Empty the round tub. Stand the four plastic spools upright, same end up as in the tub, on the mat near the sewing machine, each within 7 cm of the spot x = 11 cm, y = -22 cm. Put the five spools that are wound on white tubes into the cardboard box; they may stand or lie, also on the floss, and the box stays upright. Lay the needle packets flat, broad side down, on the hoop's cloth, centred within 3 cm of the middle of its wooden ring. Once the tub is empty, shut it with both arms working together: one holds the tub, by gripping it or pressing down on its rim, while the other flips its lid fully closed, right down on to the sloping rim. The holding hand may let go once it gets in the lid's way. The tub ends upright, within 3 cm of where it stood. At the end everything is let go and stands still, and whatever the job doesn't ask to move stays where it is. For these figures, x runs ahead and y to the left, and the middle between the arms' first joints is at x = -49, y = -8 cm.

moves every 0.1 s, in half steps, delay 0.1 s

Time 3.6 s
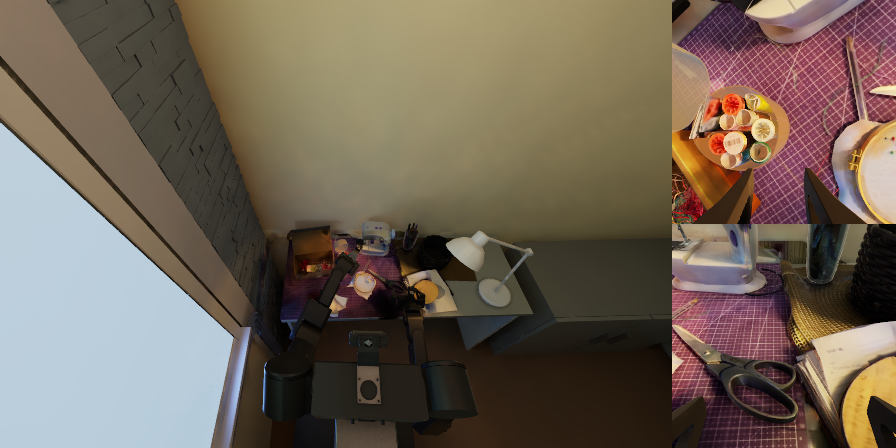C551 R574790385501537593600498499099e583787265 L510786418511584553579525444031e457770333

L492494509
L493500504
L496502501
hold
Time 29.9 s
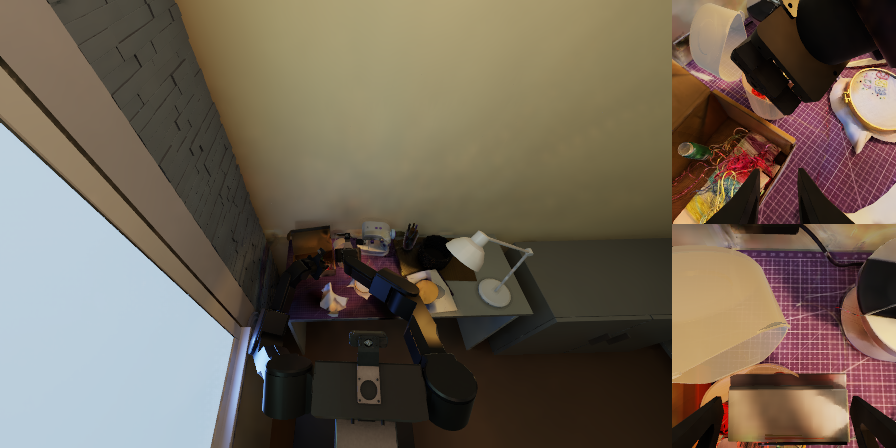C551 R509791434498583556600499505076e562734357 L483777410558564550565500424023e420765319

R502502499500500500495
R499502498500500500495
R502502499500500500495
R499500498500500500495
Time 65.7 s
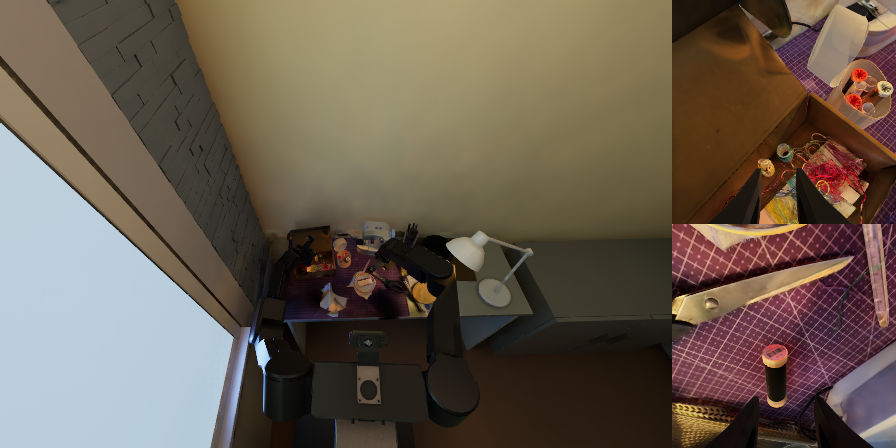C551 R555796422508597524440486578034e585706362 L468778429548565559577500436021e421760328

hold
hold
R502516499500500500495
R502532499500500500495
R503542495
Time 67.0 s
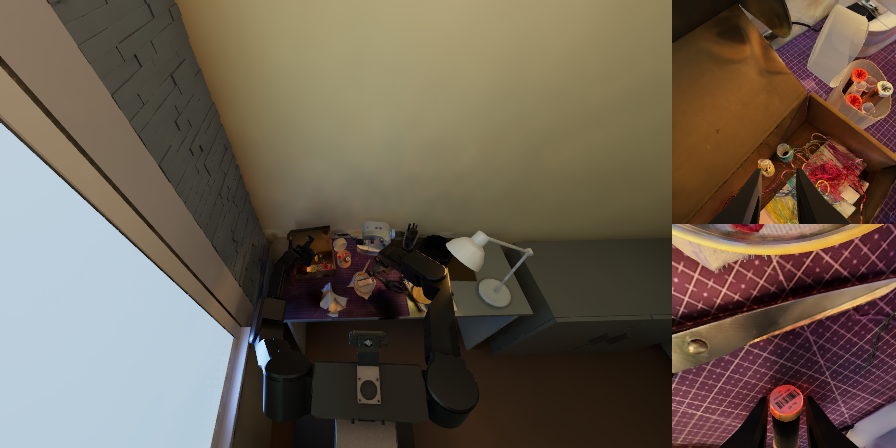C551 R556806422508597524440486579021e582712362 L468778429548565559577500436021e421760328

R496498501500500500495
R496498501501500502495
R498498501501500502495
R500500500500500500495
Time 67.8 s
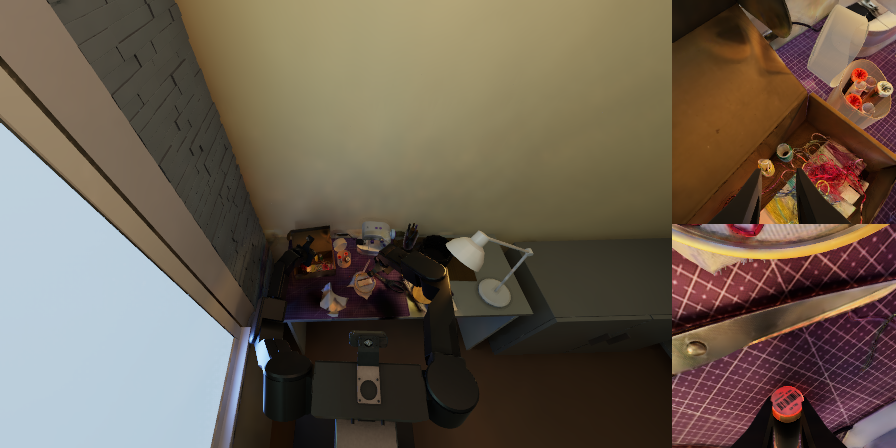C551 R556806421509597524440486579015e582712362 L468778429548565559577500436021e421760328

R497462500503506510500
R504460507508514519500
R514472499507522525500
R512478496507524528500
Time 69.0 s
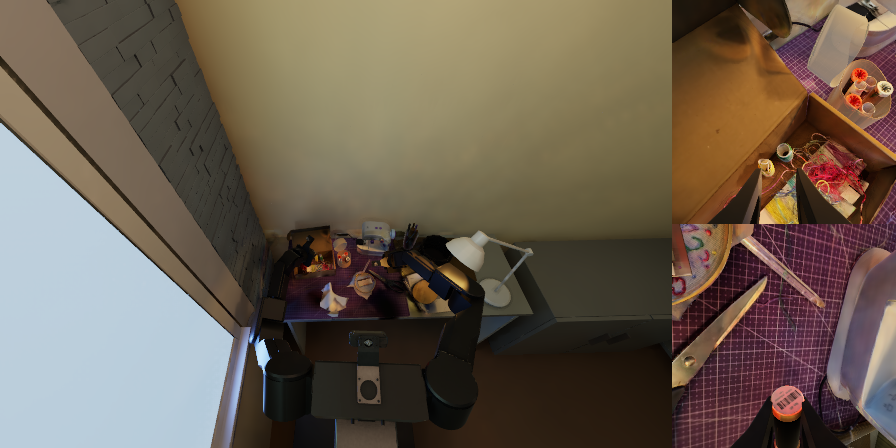C551 R554792420475588541491456589016e612719348 L468778429548565559577500436021e421760328

R506480492508524529500
R508482491507524528500
R505486491506522529500
R506484495507522531500
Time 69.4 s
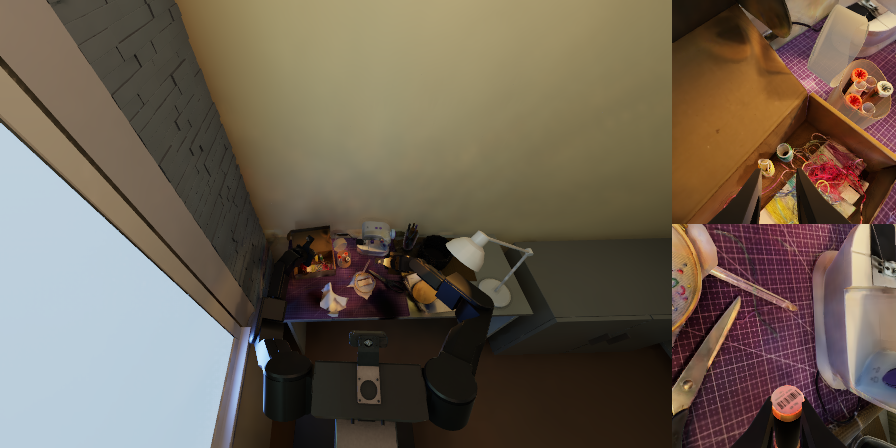C551 R554789420465578551516451586016e620725341 L468778429548565559577500436021e421760328

R510486500508522529500
R513488500507522528500
R514490504506524529500
R513490507508524529500
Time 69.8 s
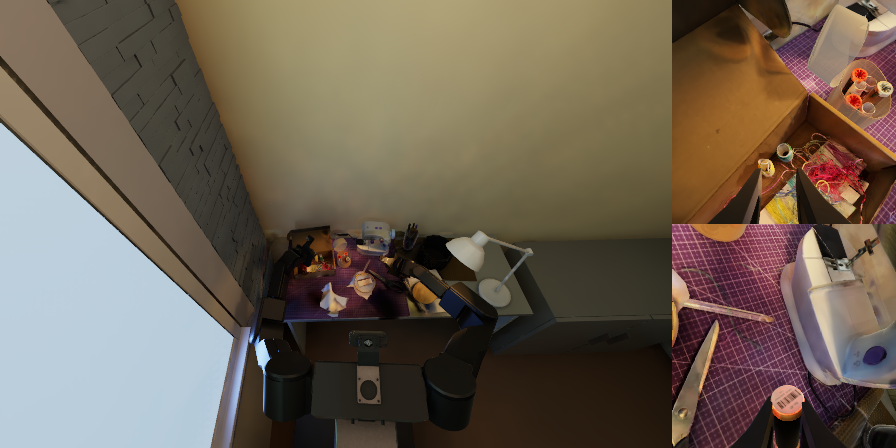C551 R554786421459567562541452578016e623732335 L468778429548565559577500436021e421760328

R516492510507524528500
R515496509506524529500
R516496513508524529500e499544470
R508498509508522529500
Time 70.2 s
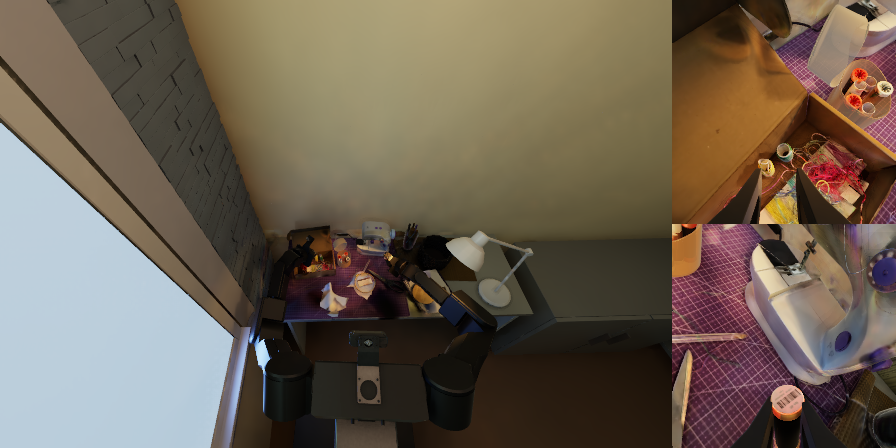C551 R557785424459554573563459566016e624738330 L468778429548565559577500436021e421760328

R502502512507522531500
R490504510505522532500
R493506513507522531500
R499514511506522529500
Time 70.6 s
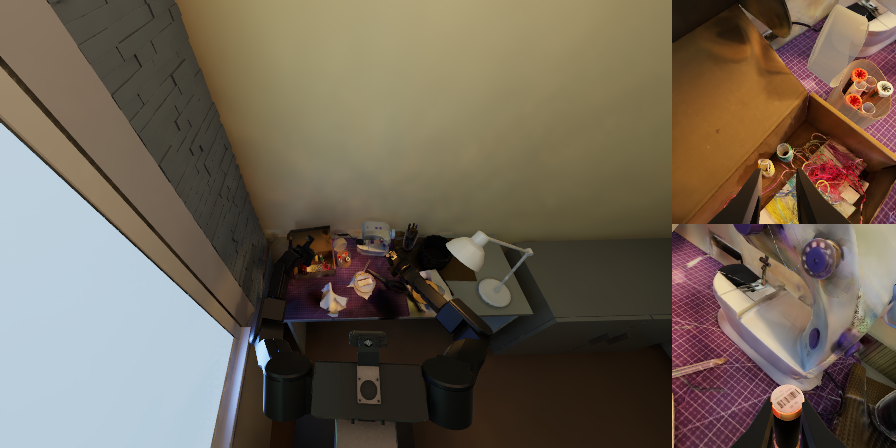C551 R558784426462538584582472550016e621748325 L468778429548565559577500436021e421760328

R503518510504524527500
R500516510504522527500
R497514505502514519500
R499514508504514517500
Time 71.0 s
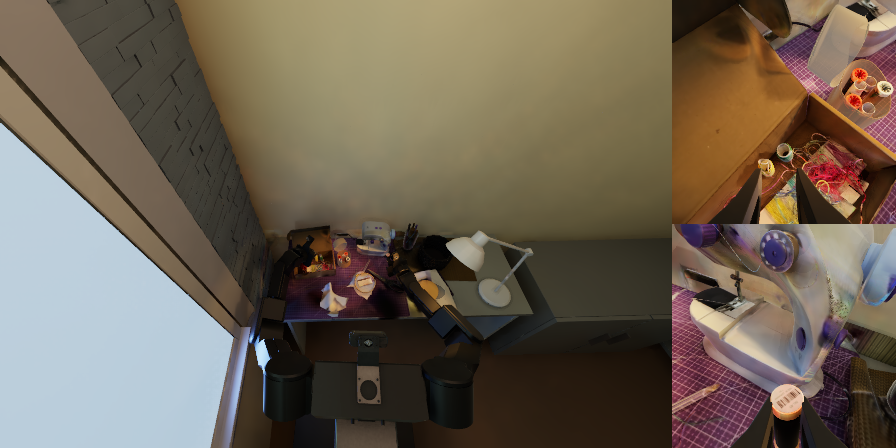C551 R558787428468529590592485537016e616755323 L468778429548565559577500436021e421760328

R504510512505518522500
R501516507501514517500
R497514503500510513500
R504510505501512514500
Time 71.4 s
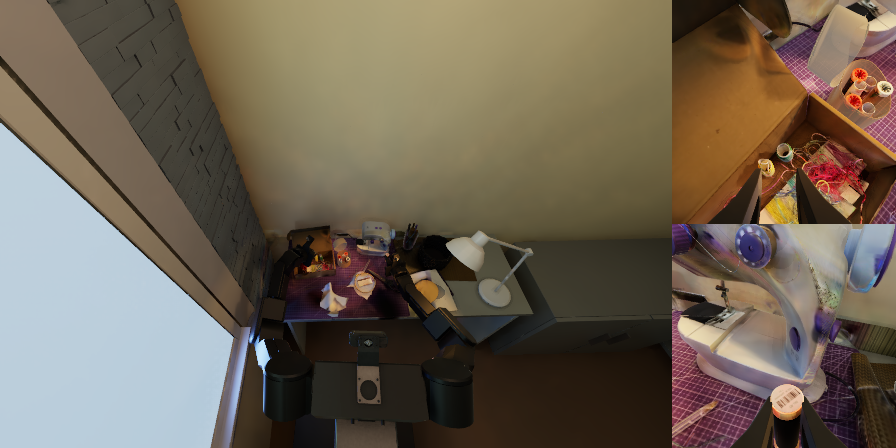C551 R558788430473523594596494529016e612759322 L468778429548565559577500436021e421760328

R504506505502508509500
R500508500
R502504499
R503504500
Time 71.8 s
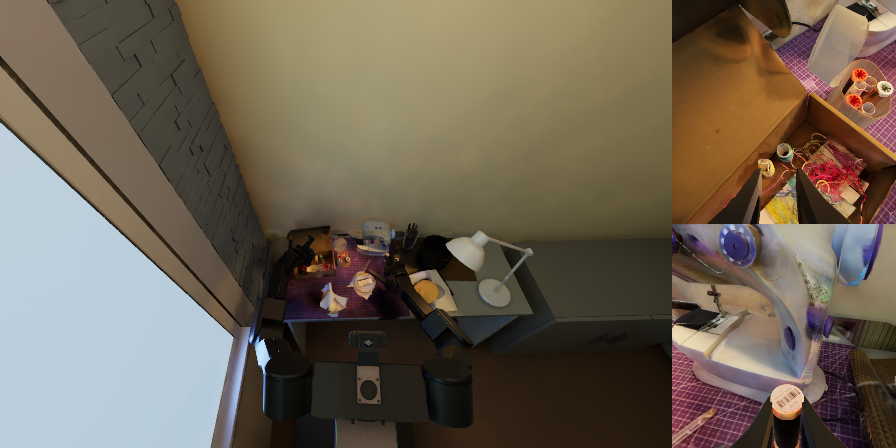C551 R559788430476521595597498525016e610761322 L468778429548565559577500436021e421760328

R503504500
R503504500
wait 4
R497512500
R500526500
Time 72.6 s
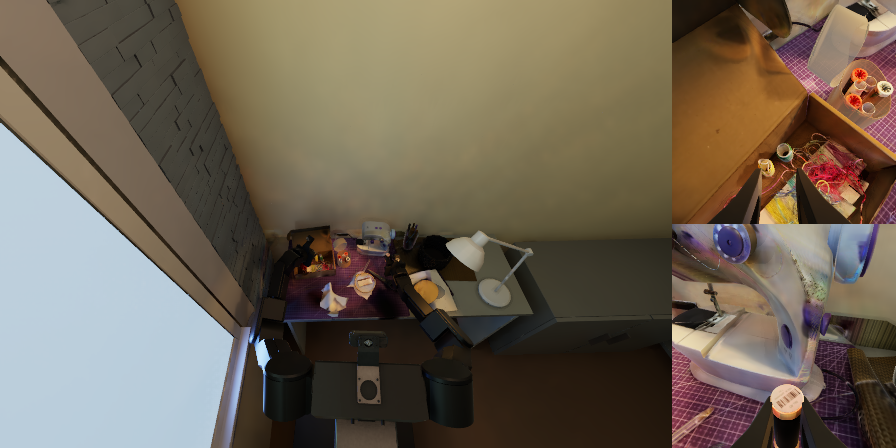C551 R559789430477520595597499524016e610761322 L468778429548565559577500436021e421760328

R500532500
R502528499
R499520498
R497518497
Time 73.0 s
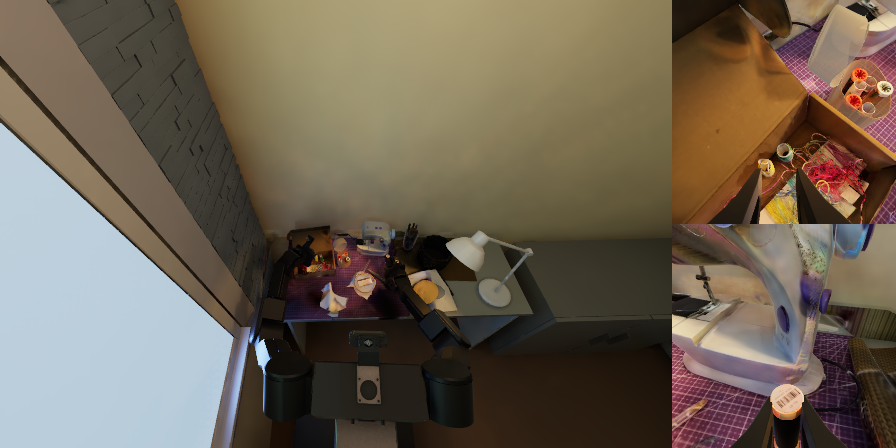C551 R560793431477521595597499523016e609762322 L468778429548565559577500436021e421760328

R497514497
R499508498
R496502498499498498518
R496500498500498500518
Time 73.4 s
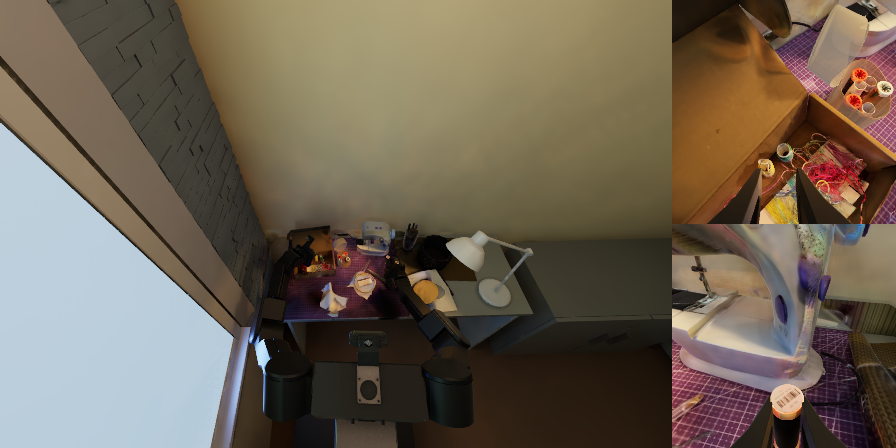C551 R560795431478521595597499523022e608763322 L468778429548565559577500436021e421760328

R497500500500498500511
hold
hold
hold
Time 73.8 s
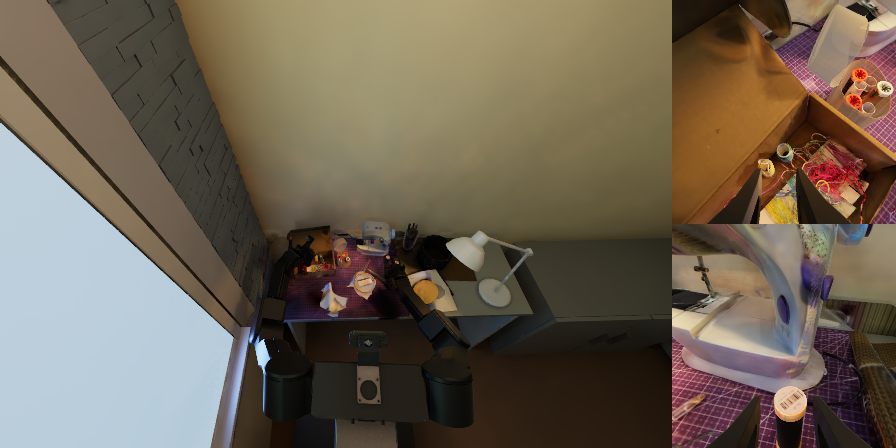C551 R560795430477521595597499524032e608763321 L468778429548565559577500436021e421760328

hold
R502490490
R505482481
R501464473499496498500
R512456470495494497500
R498444468489486493500
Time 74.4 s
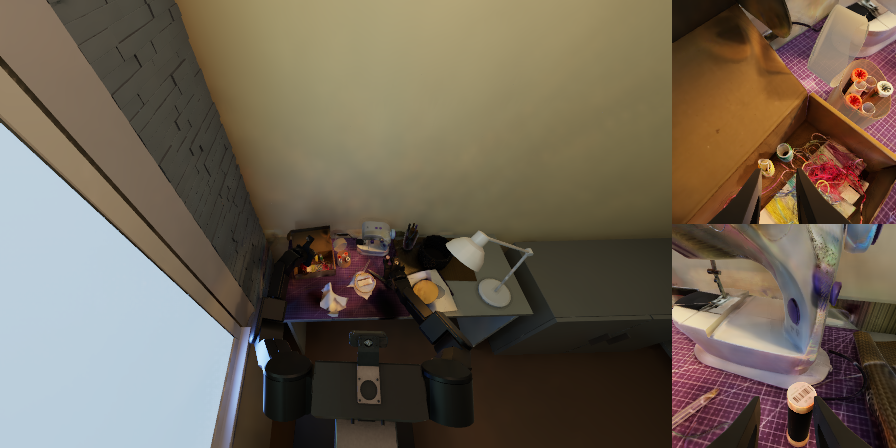C551 R559792427476524594597499525032e611762320 L468778429548565559577500436021e421760328

R478438466485480491500
R445446477488480492500
R427452493489480493500
R423466498489482493500
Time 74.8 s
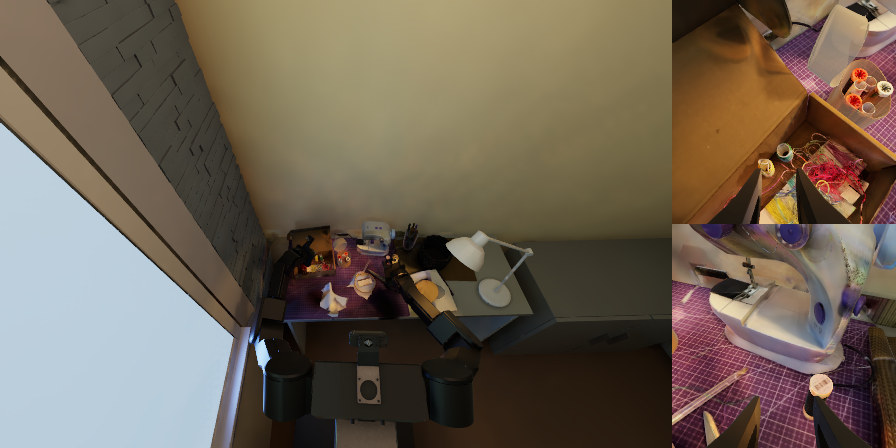C551 R553785421468541586593496537032e615758321 L468778429548565559577500436021e421760328

R415472497489482496500e467500535
R407476493489480496500e459500536
R415472497489484496500
R423468501489484493500
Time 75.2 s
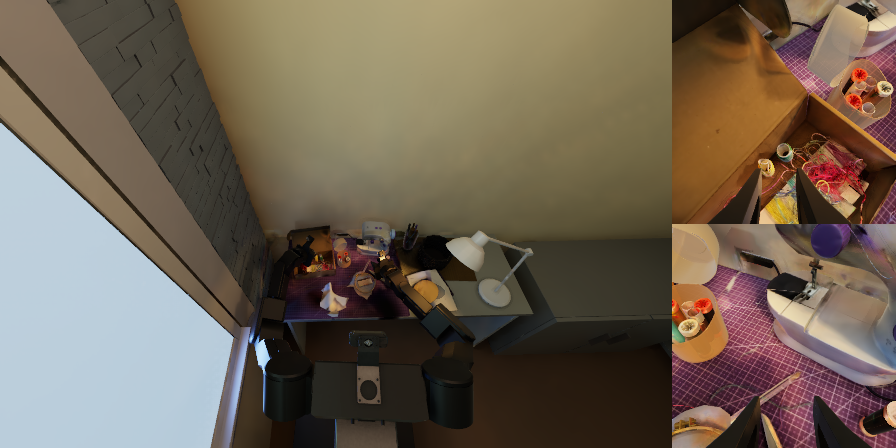C551 R539784420461551577589497546032e611757327 L468778429548565559577500436021e421760328

R419472499488482494500
R417480496486482496500
R422488502488484494500
R433494506488486494500
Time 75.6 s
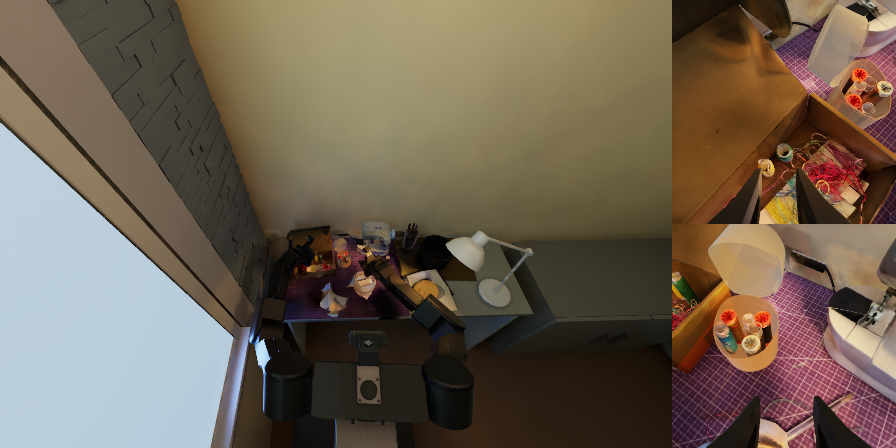C551 R522780419454561565581499558032e603753336 L468778429548565559577500436021e421760328

R452496508491492495500
R470508517
R478518521
R484524521
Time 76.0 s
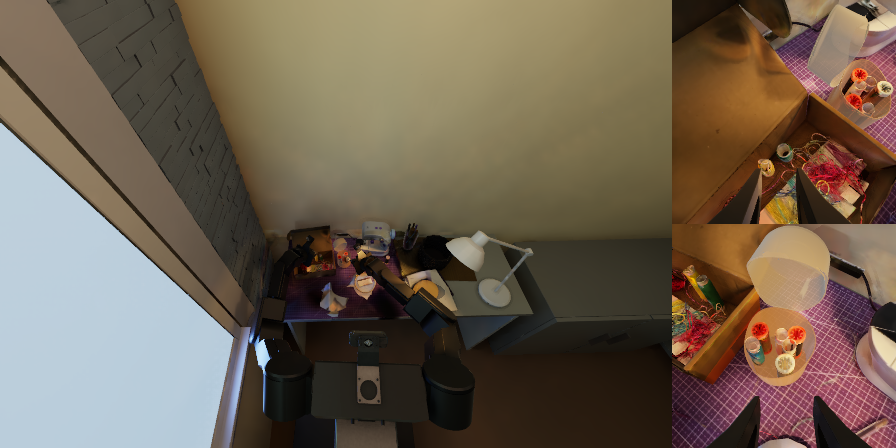C551 R515783421454565560579500561032e596752341 L468778429548565559577500436021e421760328

R484514518
R490502513e484504503
R493502511e487504503
R490502510
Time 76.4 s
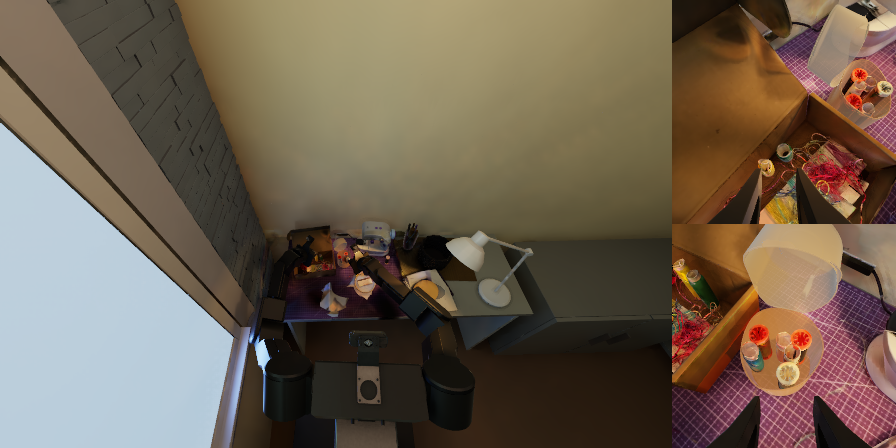C551 R513785423454565560579499562032e593752342 L468778429548565559577500436021e421760328

R494506512
R493508511
R490508510
R490504510
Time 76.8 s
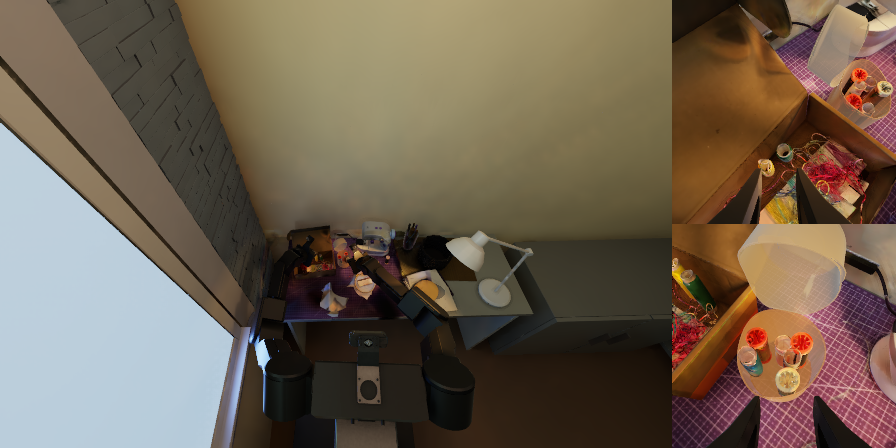C551 R512788424454565560579500561032e591752342 L468778429548565559577500436021e421760328

R494498508
R498492507
R498490507
R498490507
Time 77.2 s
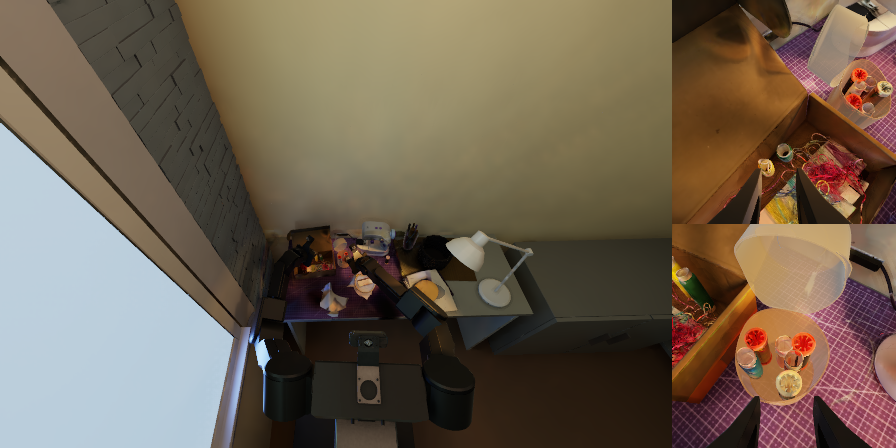C551 R511789425454566560579500561032e590752343 L468778429548565559577500436021e421760328

R498492504
R496496501
R497496500
hold
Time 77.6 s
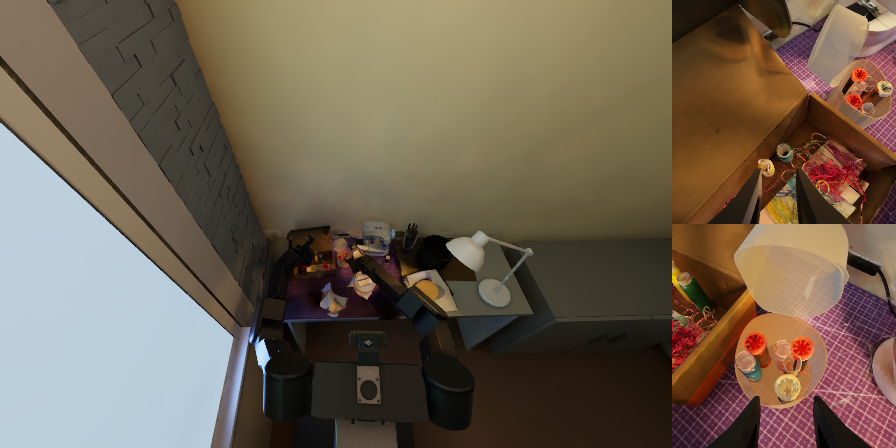C551 R511788425454565560579500561032e589752343 L468778429548565559577500436021e421760328

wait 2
R495504507500500500495
R491510515500500500495
R490514519500500500495
R493516516499502498495
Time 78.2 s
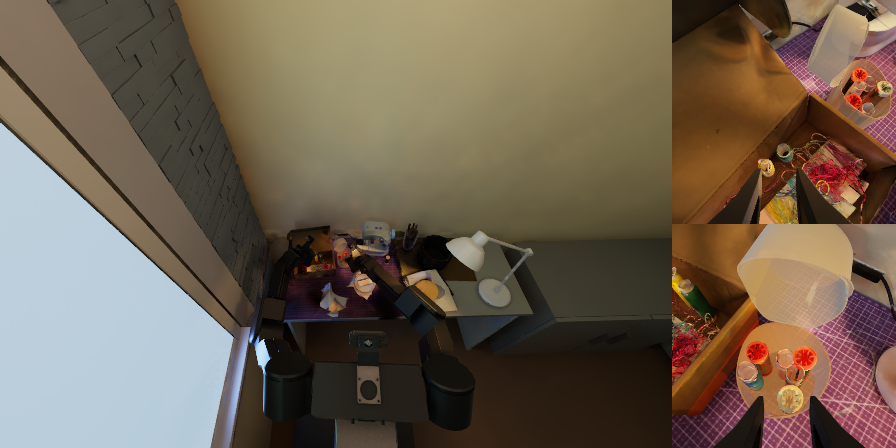C551 R509788428453564560579500562027e587752344 L468778429548565559577500436021e421760328

R499522511
R499526506
R501524502
R503522500
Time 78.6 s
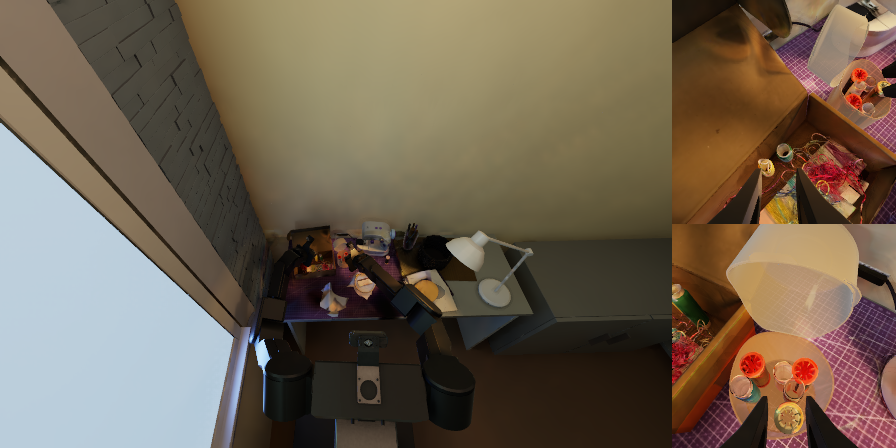C551 R508791429453564561579500561023e585751345 L468778429548565559577500436021e421760328

R500516500
R499512498
R500508497499498498495
R500508497500498500495
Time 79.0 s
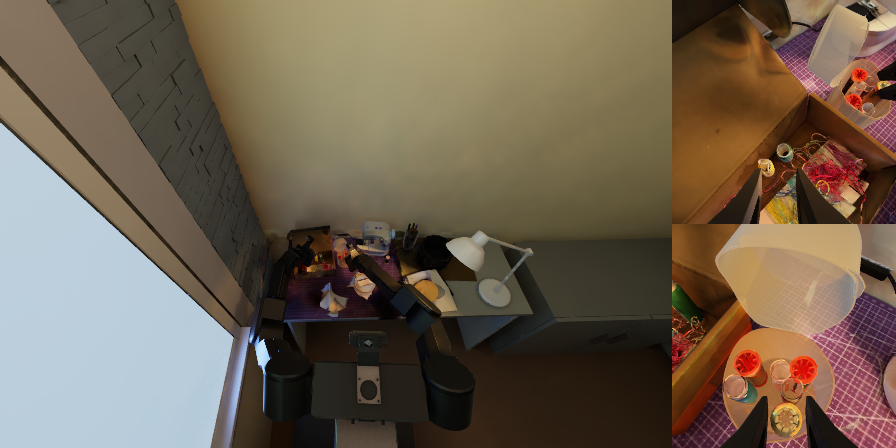C551 R508792430453565560579500561021e584751345 L468778429548565559577500436021e421760328

R503508500500500500495
R504508499499500498495
R503504497499500498495
R502504499500500500495
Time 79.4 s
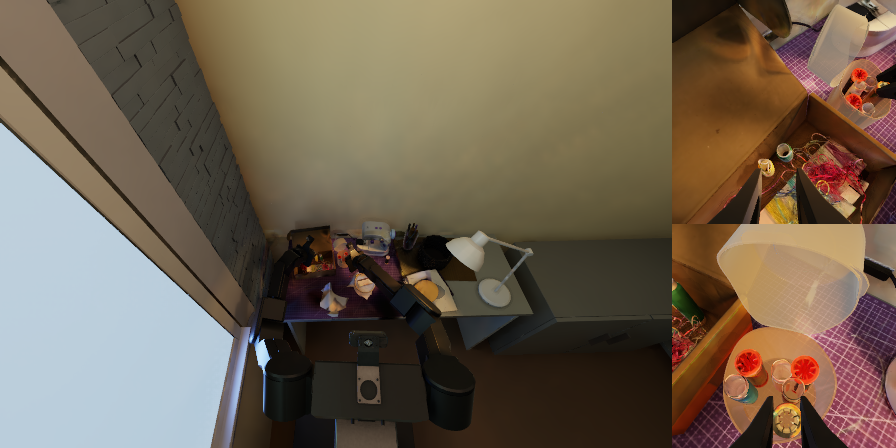C551 R508792430453564561579500561016e584751345 L468778429548565559577500436021e421760328

R502502499500500500495
R503504497499500498495
R506488501500500500508 L507498496497494500509
R511472504 L515500496494488499509
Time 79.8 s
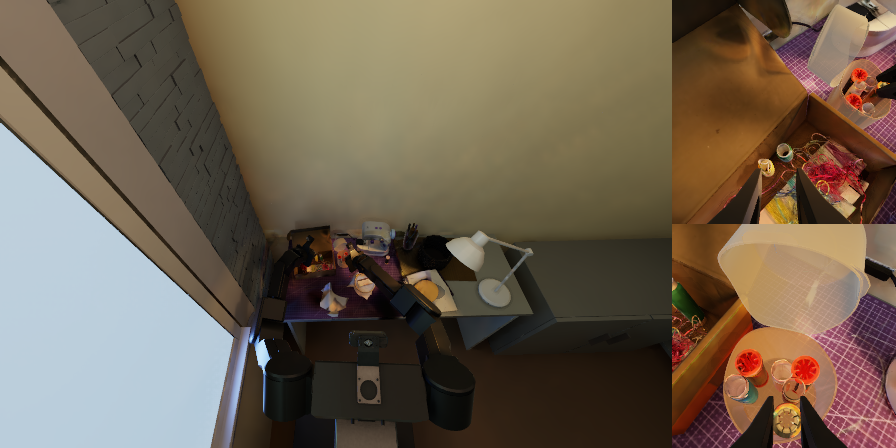C551 R508793430453565560579500561016e584751345 L468779429547565559578500438023e421760328

R507456505 L530498489493482501505
R508440509 L553498485490478500500
R509436508 L573492482492478496500
R508436506 L567490484490476498500
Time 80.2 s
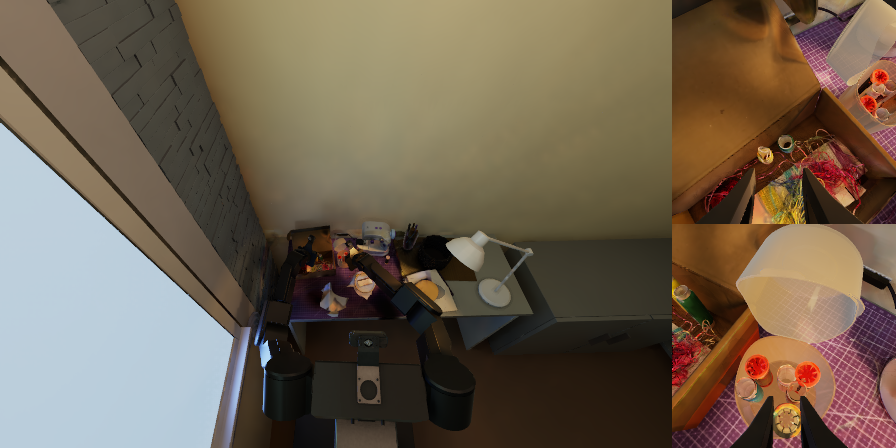C551 R507787429454566559578499562016e585749346 L470780427534571561588498453029e426764327

R508438506 L561490483489474499500
R509436508 L561490483489474499500
R531436506 L567492481489476496500
R552438507 L569496483487476497500
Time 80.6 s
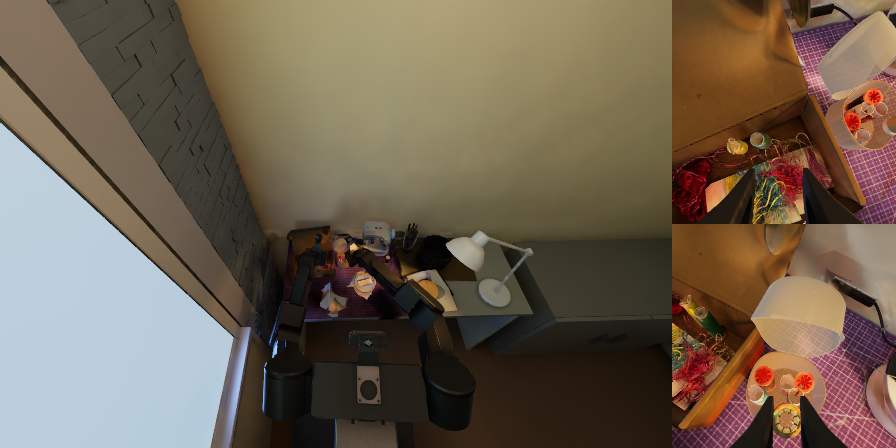C551 R508777429453566559578500563016e589747347 L479779425518578560597495478029e440769328

R578460506 L560498485489480499500
R586476505e558504473 L555496489492484499500
R581488501e554508471 L543492493493482501500
R580494500 L543494493492482499500
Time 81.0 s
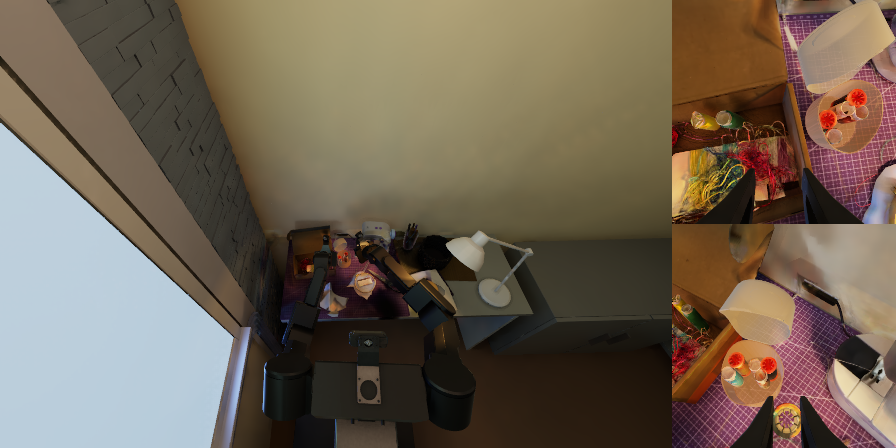C551 R522771430453564560578499562016e598745344 L486780421507583555600495496029e451771330

R583504494 L549492494492484499500e537486524
R583500497 L546490496492484499500e531482529
R584496499 L540488501493482504500
R580496497 L547490498490480500500
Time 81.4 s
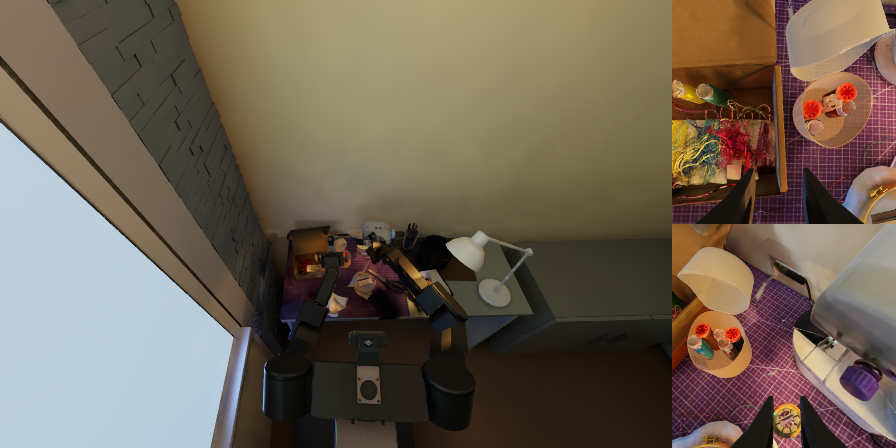C551 R536773429453565560578499562016e607745339 L491780419498587549599496513029e459770333

R570496497 L550494495492486499500
R561498499 L549492496490484500500
R532496498 L528494500494488502500e607508480
R516496500 L560514488490498475500e556500490
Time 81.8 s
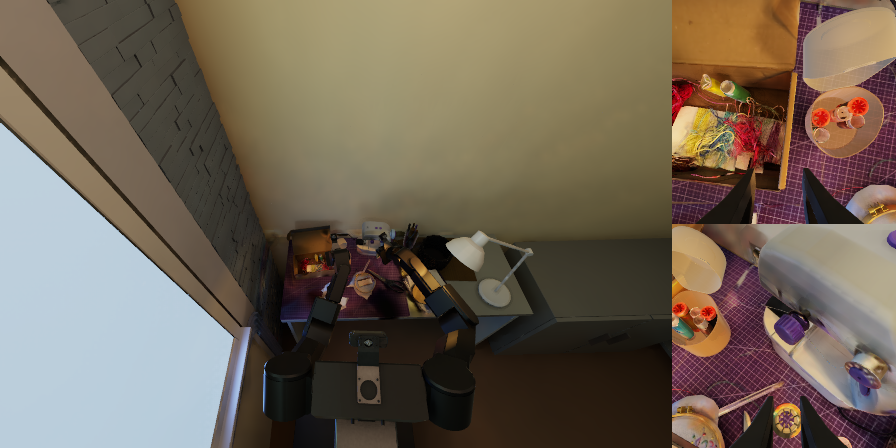C551 R546773429454565560578498562016e613743336 L500778418495590544597494524029e472769333

R510496500 L500504500
R507496499 L475506505
R508496501 L483504504
R510496500 L487504503
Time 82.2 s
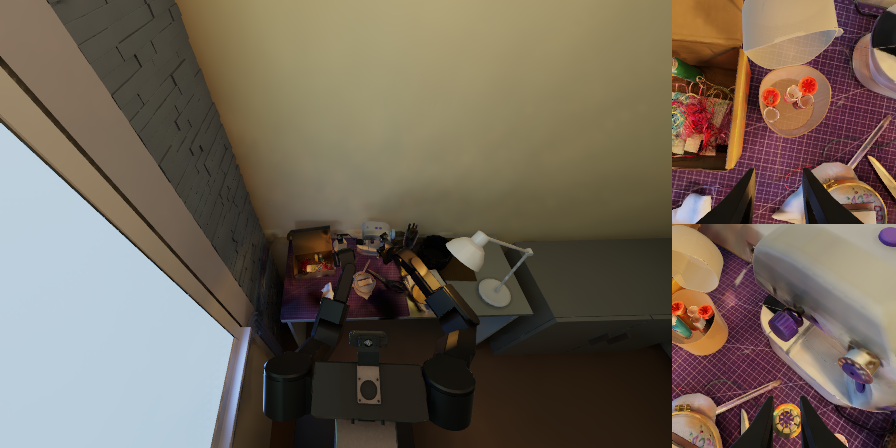C551 R546773429454565560579499562016e614743336 L502778418494590544597495522029e478769333

R507498499 L487504503
R506498498 L491502502
hold
hold
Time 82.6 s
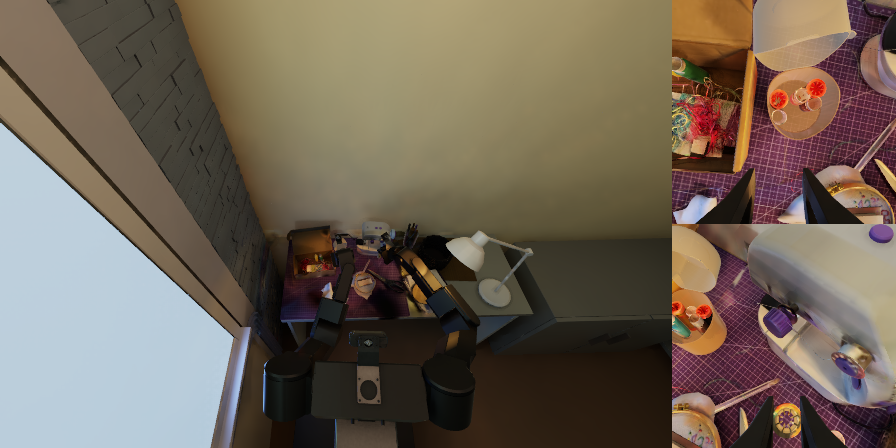C551 R547773428454565560579499562016e614744335 L501778418493590544597496523029e478769333

hold
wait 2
R501518502 L507500502505498503500
R503534500 L513500503512496506500
R506562498 L530504499521498506500
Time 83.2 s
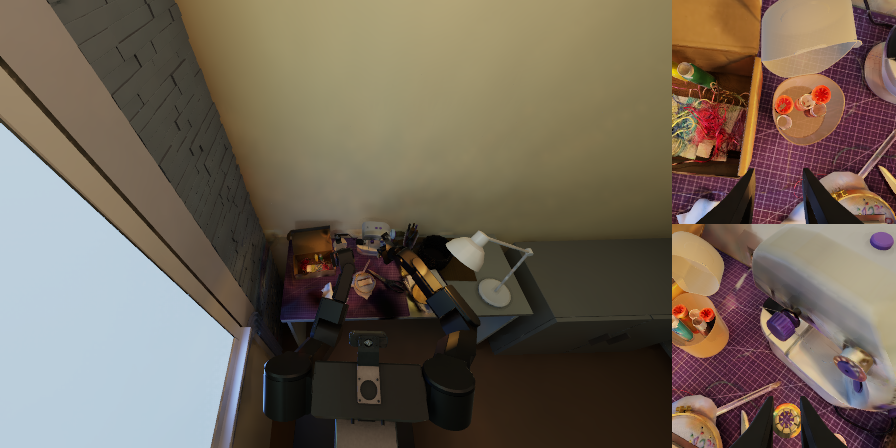C551 R546773428452563561578499562016e614744335 L499778419490588547597497526029e478770332

R507584499 L542510494525498508500e505512483
R503572497495502497500 L545514486514502504500e496506493
R500566497493500495500 L546504496520504509500
R487534500e484512503 L524504501517498505500e499502498
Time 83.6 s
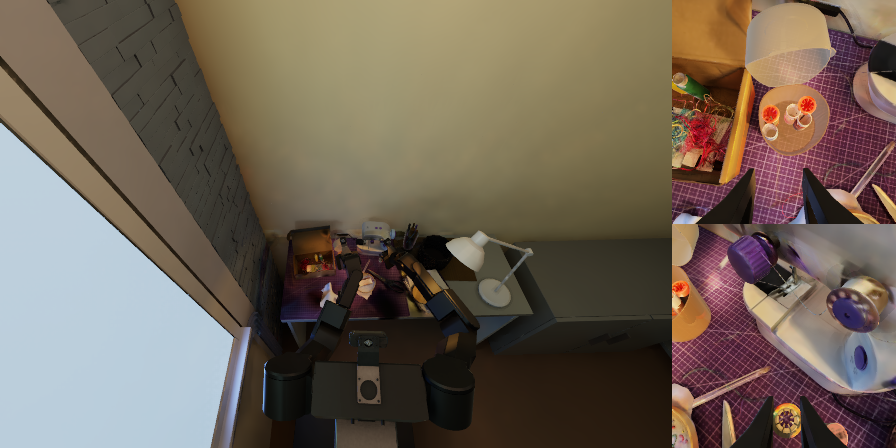C551 R550784428454564562579499561016e614747333 L503777421482575563596499529029e478771331

R487544500 L535520489512500506500
R482532497e484512503 L530510496511502507500e496500501
R489530499 L523518494512500506500
R489514499e491504505 L518508500512502506500e489498506
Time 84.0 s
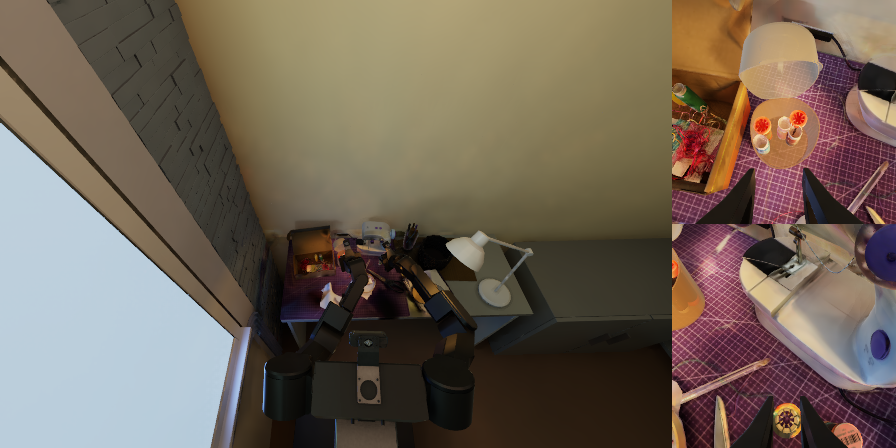C551 R550789428454564561579499561016e612748333 L507778422477567571595499531029e478771331

R488518502 L519518495512498506500
R484520500 L512526518513500510500
R486526499 L514550527
R483522495 L508554529e497480525
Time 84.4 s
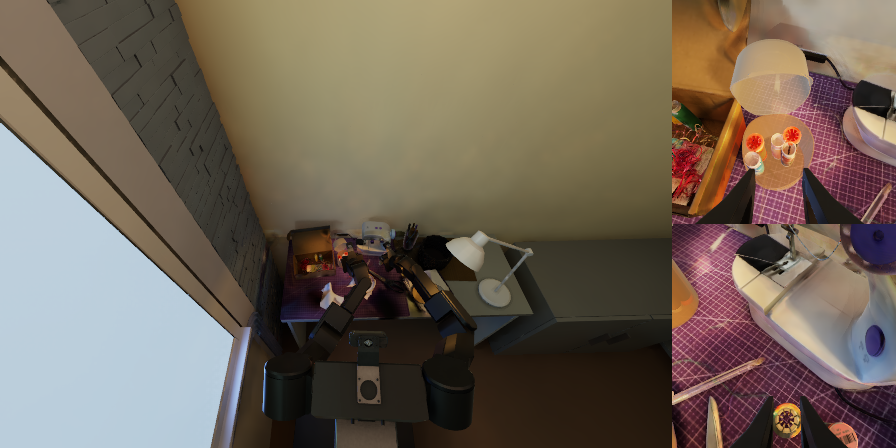C551 R551791429454564562580499560016e612748333 L506784425473560575594501533029e477770332

R483518495 L506542526e494478531
R482512497497498500516 L509498524504504505500
R480510498498498501516 L502494512
R480510498500498500510 L501498504
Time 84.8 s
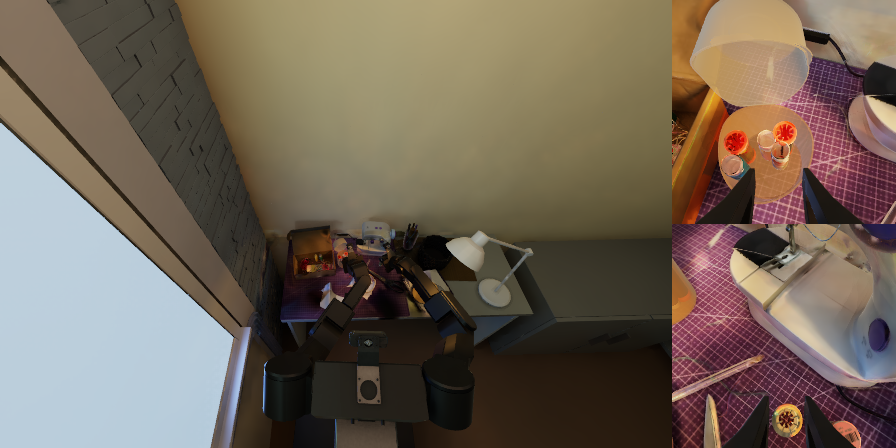C551 R551792429454564561580499560025e612749333 L508789427474562574595500532029e477768334

R482510497 L503498503
R486508496 L504496502
R494506499 L504494502
R499504498 L503494503
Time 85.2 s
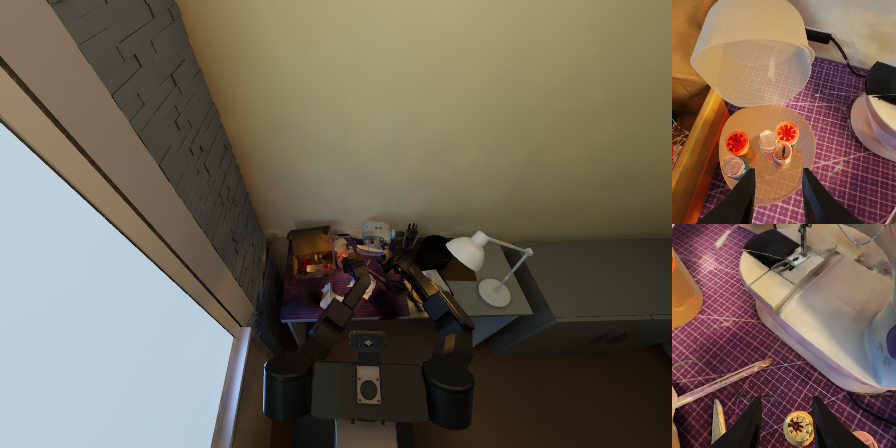C551 R549792428453564561579500561031e611749334 L508790427474562574595501532029e477768334

R502490496 L503494503
R502474493 L501494502
R510460490
R514452489 Le484490515
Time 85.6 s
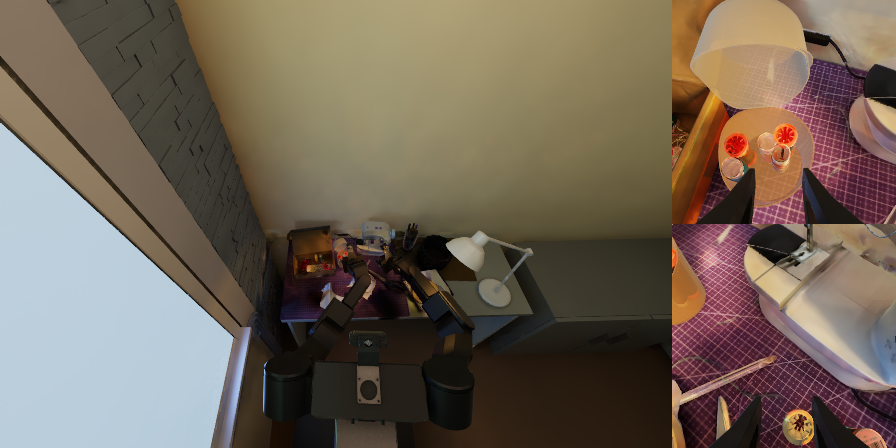C551 R546791427453565559578500562031e612749333 L508789428474562574595500532029e477768335

R526458491 Le481488518
R525466495 L495490507504502505500
R519472495
R516474495 L503504497
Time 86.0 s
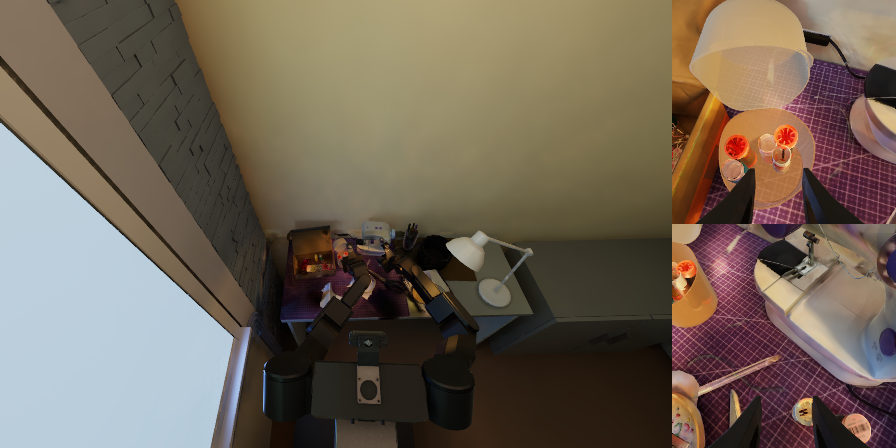C551 R548786425453565560578499562031e614748332 L508789428474562574595501532029e475766337

R520474496 L505504496
R523474497 L506502498e487488516
R520474496 L504502499e484486518
R520476496 L492492506504502507500
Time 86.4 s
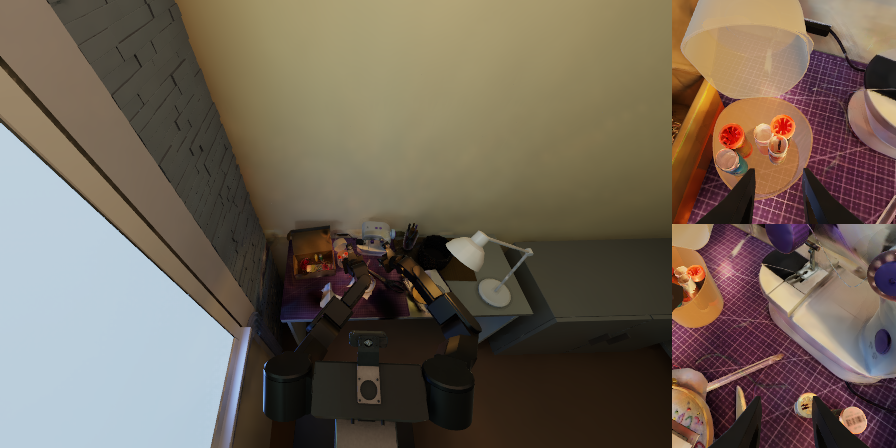C551 R549784424453565560578499562031e616748331 L509790427476564573595499532029e475766337

R519478498 L491500502
R518484500 L496504498
R517488502 L500504497
R517490502
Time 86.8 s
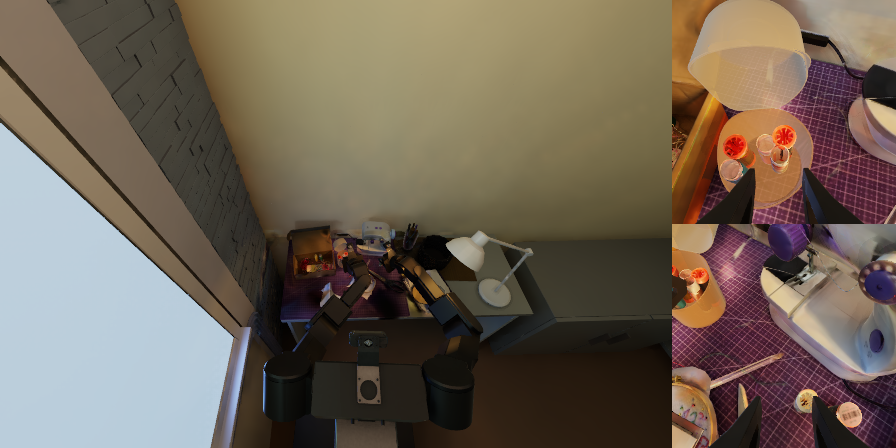C551 R549782423453565560578499562031e617748330 L508789428474562574595501532029e474765339

R517490502
R517490502
R513490503
R504494502
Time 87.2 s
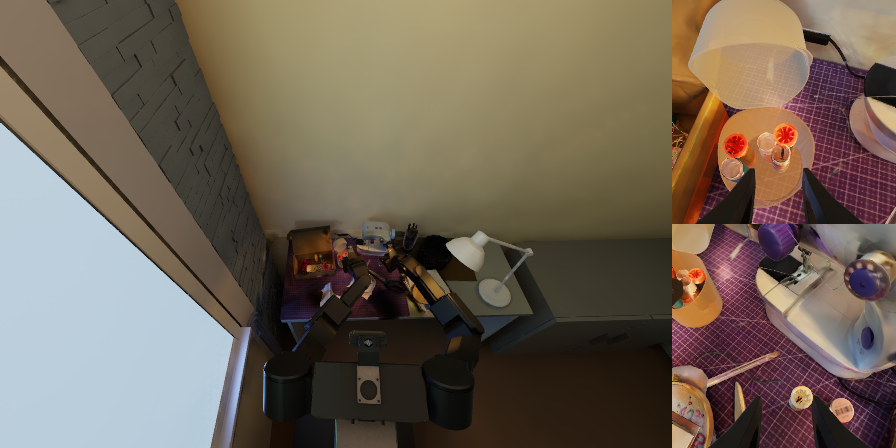C551 R551782423454565560579499562031e617747330 L508789428474562574595501532029e473765339

R500496500
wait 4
L498504510500500500495
L498508520500500500495
L496508521500498500495
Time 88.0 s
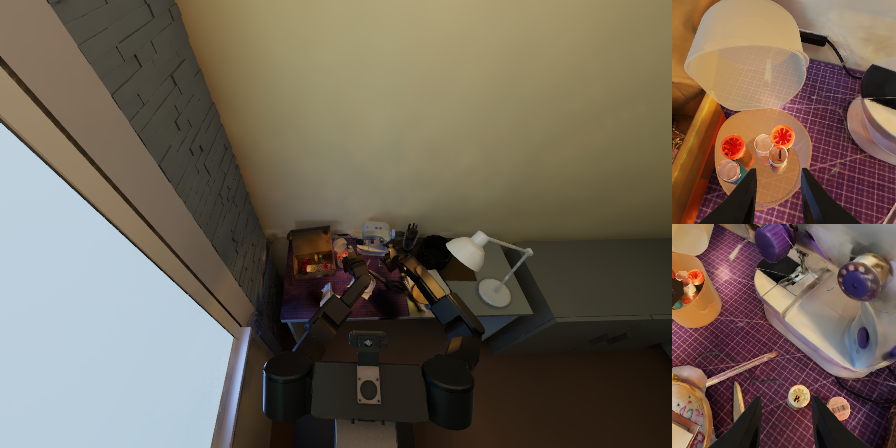C551 R551781423453565561579499562031e618747329 L508789429475562575595500531026e473764339

L498512517
L505520509e503490510
L504524505e502492509
L507514502
